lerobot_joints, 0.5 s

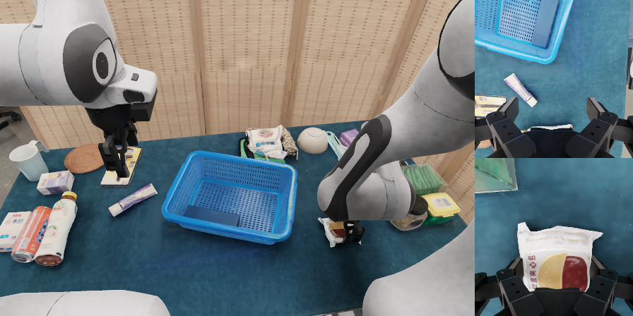R joints -4 8 0 -165 -1 173 38, 341 -271 18, 0 0 -100, -100 -7 0, 74. L joints -1 -42 1 -152 1 113 44, 339 253 322, 4 1 -100, -100 -1 -4, 85. Camera -106 46 737, 72 -3 -69, -4 -100 0
{"right_j1.pos": -3.9, "right_j2.pos": 7.8, "right_j3.pos": 0.2, "right_j4.pos": -165.1, "right_j5.pos": -1.2, "right_j6.pos": 173.0, "right_j7.pos": 38.1, "right_grip.pos": 87, "left_j1.pos": -0.5, "left_j2.pos": -41.5, "left_j3.pos": 0.9, "left_j4.pos": -152.5, "left_j5.pos": 1.1, "left_j6.pos": 113.3, "left_j7.pos": 44.3, "left_grip.pos": 100}

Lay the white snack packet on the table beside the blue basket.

{"right_j1.pos": -3.4, "right_j2.pos": 8.1, "right_j3.pos": 0.1, "right_j4.pos": -165.0, "right_j5.pos": -1.8, "right_j6.pos": 173.3, "right_j7.pos": 39.6, "right_grip.pos": 87, "left_j1.pos": -0.5, "left_j2.pos": -41.5, "left_j3.pos": 0.9, "left_j4.pos": -152.5, "left_j5.pos": 1.1, "left_j6.pos": 113.3, "left_j7.pos": 44.3, "left_grip.pos": 100}
